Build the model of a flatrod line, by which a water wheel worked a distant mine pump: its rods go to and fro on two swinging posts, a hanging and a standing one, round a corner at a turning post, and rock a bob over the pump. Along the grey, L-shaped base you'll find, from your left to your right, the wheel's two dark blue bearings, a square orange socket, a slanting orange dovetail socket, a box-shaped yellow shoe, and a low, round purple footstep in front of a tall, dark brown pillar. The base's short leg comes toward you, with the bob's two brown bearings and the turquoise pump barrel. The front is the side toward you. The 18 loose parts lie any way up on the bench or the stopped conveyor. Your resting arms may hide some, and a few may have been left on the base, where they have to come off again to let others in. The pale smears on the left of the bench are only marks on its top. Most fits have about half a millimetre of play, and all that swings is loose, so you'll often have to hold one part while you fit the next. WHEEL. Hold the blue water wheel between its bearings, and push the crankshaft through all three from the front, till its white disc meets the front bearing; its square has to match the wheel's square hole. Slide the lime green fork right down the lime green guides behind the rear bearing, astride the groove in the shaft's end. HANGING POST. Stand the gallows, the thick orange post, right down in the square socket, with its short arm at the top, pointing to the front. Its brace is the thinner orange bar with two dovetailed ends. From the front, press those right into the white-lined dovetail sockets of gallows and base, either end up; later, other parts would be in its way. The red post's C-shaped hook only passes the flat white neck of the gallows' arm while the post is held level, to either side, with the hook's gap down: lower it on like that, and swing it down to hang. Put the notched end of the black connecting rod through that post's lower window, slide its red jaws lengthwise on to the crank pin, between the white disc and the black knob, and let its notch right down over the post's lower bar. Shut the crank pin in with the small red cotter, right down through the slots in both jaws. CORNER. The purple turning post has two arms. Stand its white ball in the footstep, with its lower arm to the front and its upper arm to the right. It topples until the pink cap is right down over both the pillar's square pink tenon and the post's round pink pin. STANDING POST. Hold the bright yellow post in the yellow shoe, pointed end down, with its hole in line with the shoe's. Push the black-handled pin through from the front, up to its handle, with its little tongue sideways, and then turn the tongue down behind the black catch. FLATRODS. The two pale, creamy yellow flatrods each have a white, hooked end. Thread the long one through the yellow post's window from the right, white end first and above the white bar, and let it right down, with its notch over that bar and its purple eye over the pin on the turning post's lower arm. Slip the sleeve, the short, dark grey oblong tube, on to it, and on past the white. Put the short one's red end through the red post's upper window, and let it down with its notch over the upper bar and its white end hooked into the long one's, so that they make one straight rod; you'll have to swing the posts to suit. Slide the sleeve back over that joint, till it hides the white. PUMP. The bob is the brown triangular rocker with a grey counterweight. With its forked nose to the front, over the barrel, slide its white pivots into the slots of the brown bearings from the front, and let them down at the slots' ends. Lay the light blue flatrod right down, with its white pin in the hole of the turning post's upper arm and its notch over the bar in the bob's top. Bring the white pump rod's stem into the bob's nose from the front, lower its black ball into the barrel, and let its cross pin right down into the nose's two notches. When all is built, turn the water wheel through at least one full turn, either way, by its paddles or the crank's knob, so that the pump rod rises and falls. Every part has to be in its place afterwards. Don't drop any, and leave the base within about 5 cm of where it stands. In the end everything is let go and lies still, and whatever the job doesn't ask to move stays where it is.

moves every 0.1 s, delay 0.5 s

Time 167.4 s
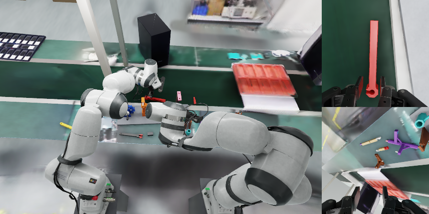C558 R558716370576561521444546569043e579615281 L485785456501600500482500402034e437667358

R525492512489524512500
R523494514489523513500
R522495514489523514500
R521495515489522515500
R520495516489522515500
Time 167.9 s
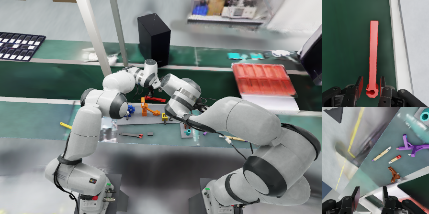C558 R569710372568573492461545581043e581615284 L485785456501600500482500402034e437667358

R519495516490522516500
R518495517491521517500
R517496517492520518500
R516496518492520518500
R514497518493519519500
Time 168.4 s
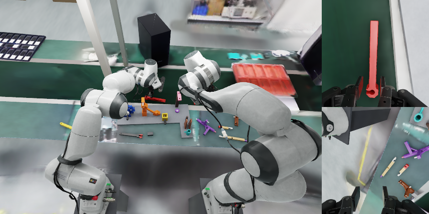C558 R578706376546583469477545586043e583615289 L485785456501600500482500402034e437667358

R513498518494518520500
R512499518495518520500
R511499518496517521500
R509500518497517521500
R507501518498516522500
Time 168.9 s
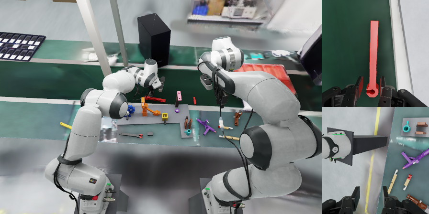C558 R584703381514589456491546589043e585616296 L485785456501600500482500402034e437667358

R504503518499515522500
R502504518500515522500
R498506518502515522500
R495508519504515522500
R490512518506514522500
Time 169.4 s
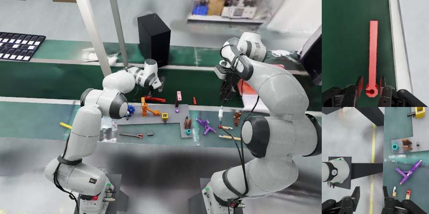C558 R587700387478588457501544590043e589618301 L485785455501600500482500402034e437667358

R485516516507514522500
R477520514507514521500
R470521512508514520500
R469525504506509514500
R470527495503505507500
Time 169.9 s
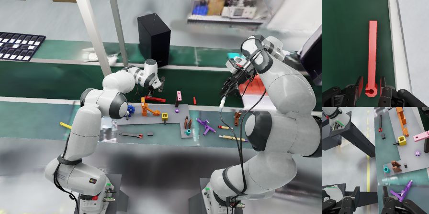C558 R585698394446578470509541591043e593618303 L485784455501600500482500402034e437666358

R479520492501502503500
R486513492
R493506494
R498504495
R499505496
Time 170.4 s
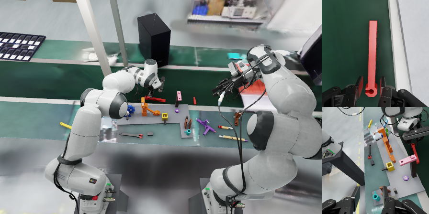C558 R576703401424564488515535593043e594618302 L485784455501600500482500402034e437666358

R499506496
R499506497
R500504498
hold
hold
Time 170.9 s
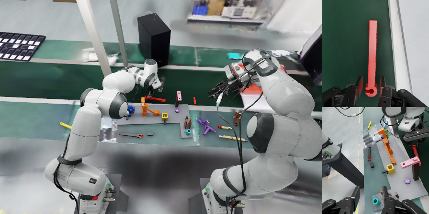C558 R571706400423563489515534593043e593618301 L485784455500600500482500402034e437666358

hold
hold
hold
hold
L501508501
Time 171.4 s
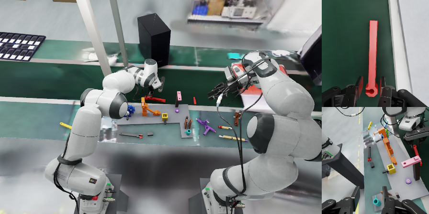C558 R571708399423563489515534593043e593618300 L485784455501600500482500402034e437666358

L501516501501500501500
L501529502
L502540503
L502541504
L502538505
L502525508
L503513510
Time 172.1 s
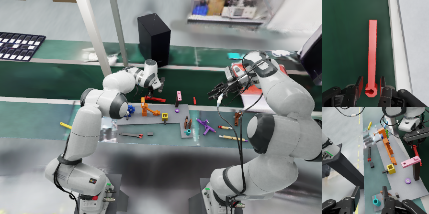C558 R571708399423563489515534593043e593618300 L485786455500600500481500402034e437667358

L503505511
L503502510
L502503509
L502504507
L501505506
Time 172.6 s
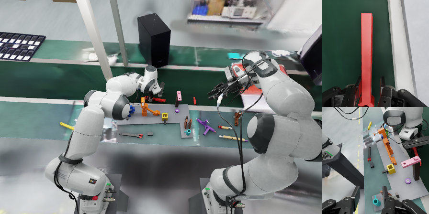C558 R571708399423563489515534593043e593618300 L485797453500600500482500402034e438672359

L500505505
L499503503500500501466
L499501501499500501466
L500499499499500500466
L500499499500500500482
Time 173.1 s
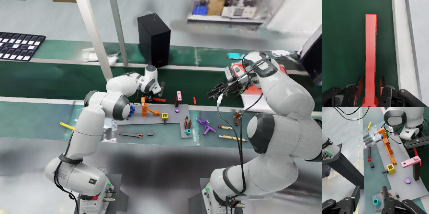C558 R571708399423563489515534593043e593618300 L485797455501600501482501402034e438673360

L500500498500500500483
L501499498500500500483
L501499498500500500483
L500499498
L500500498
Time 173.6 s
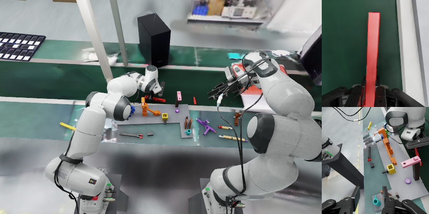C558 R571708399423563490515534593043e593618300 L485798456499600501482501402017e439676360

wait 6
L499489499
L500479499
L501462498500502500490
L502447496499503502490
L508430489497510509490
L515420483496517515490
L521412477496526522490
L525410475496532526490
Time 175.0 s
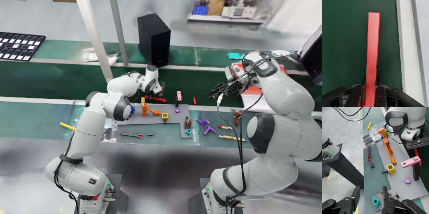C558 R571707399423563490515534593043e593618300 L486797456500600501482501402017e439675360

L521415475495535528490
L515422476495536529490
L507431479495536530490
L501437479495536531490
L497442478495536531490
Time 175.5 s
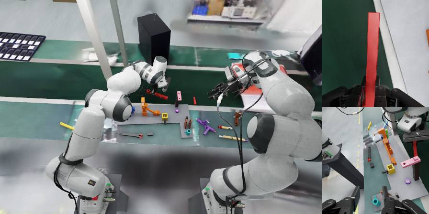C558 R571707399423563490515534593043e593618300 L490773451484599499466493406017e443665355

L494444476495536531490
L489447472495536532490
L484448469496536532490
L479452466496536533490
L474454464496536533490
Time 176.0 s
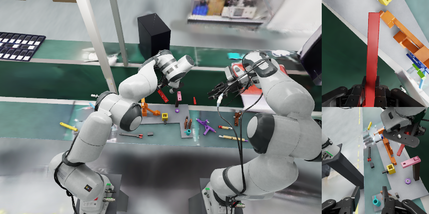C558 R571707399423563489515534593043e593618300 L496745441448585510435469431017e456660344

L470460464497536533490
L468465464498536532490
L465471465499537532490
L463476464499537531490
L459482464499538531490
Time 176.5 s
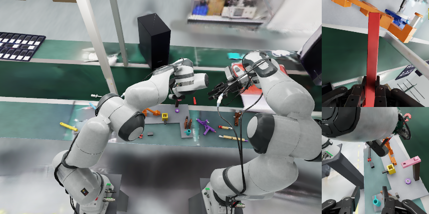C558 R571707399423563489515534593043e593618300 L497727432429559538430439463017e460649331

L456487464500538530490
L450495464501538530490
L446502464502537529490
L441515465504536526490
L437526467504535523490
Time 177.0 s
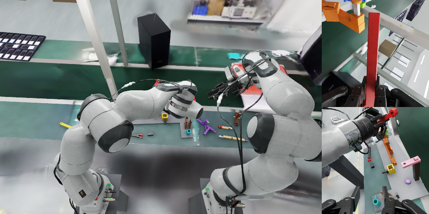C558 R571707399423563489515534593043e593618300 L491717423434530569448416487017e452633317

L444533475503527517490
L452534483501518512490
L471525493501508506490
L486518501502503503490
L496509506503500502490
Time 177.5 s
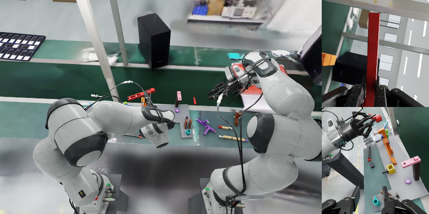C558 R571707399423563489515534593043e593618301 L476718411476503597485401499017e435620304

L498505508503499502490
L498502508502498502490
L499499509502498501490
L500497509502498501490
L500496509502498501490
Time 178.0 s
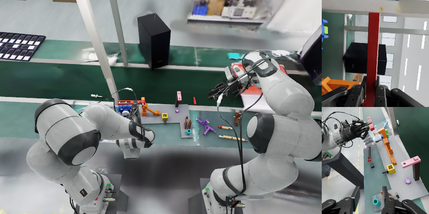C558 R571707399423563489515534593043e593618301 L463730404498501600497400501017e430618303

L499498507
L497500506
L496501504
L496501502
L497500501
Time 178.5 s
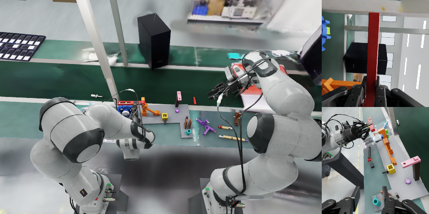C558 R571707399423563489515534593043e593618301 L463731404498500600497400500017e432620305

L498499500
L499498500
L499498499
L499498499
L499498499
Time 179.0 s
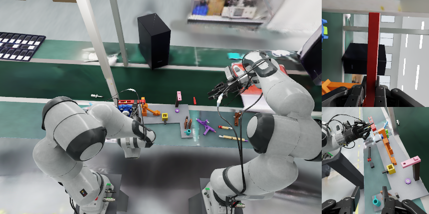C558 R571707399423563489515534593043e593618301 L463731406497499600498400499017e433620306

L499498499
L499498499
L500498499
L500498499
L500498499
